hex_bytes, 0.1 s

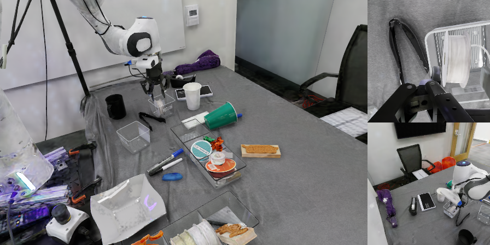R -165 510 969, -1 100 0, 90 1 43, 46. Camera 612, -5 57 82, 100 9 0

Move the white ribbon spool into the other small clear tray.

80580482780080080072F
